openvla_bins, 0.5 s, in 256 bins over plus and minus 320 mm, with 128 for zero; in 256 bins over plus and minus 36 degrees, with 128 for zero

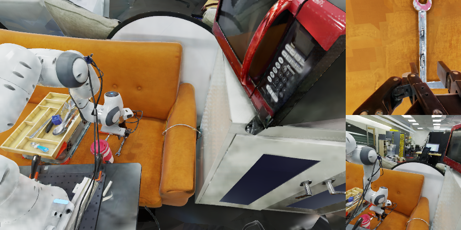R -319 146 1144, -3 74 68, -98 -15 11, 34. Camera 1092, 0 -61 -80

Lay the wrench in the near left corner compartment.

127 132 131 128 128 128 98
